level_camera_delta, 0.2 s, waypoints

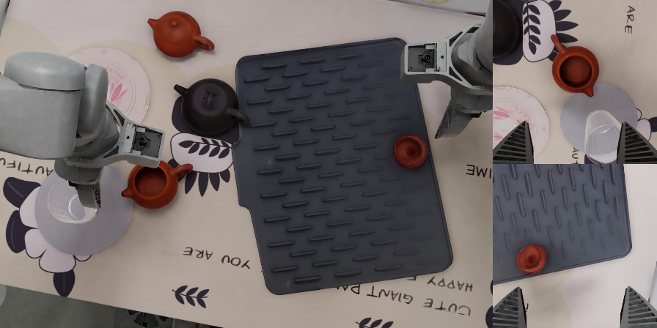R 294 907 313, 5 99 13, 3 -14 99, 119. L -212 918 205, -11 99 1, -15 0 -99, 109. Base. Camera 1035, 0 98 22, 100 0 0

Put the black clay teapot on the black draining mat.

R500500500 L522502521499501497505 B500500500
